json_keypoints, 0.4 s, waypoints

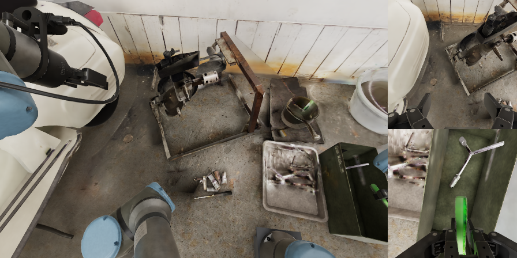R 236 -681 212, 0 0 -100, 10 -100 0, 20. L 372 340 617, 49 2 -87, 0 -100 -2, 88. Camera 73 0 939, 49 10 -87, 11 -99 -5
{"right": {"points": [236.0, -680.2, 332.1, 233.7, -660.9, 212.0, 237.5, -700.2, 212.1]}, "left": {"points": [313.4, 338.0, 721.2, 372.4, 286.2, 615.7, 372.2, 393.8, 617.6]}}

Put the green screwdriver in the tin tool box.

{"right": {"points": [236.4, -678.9, 216.4, 234.6, -669.1, 96.4, 236.6, -689.0, 96.4]}}
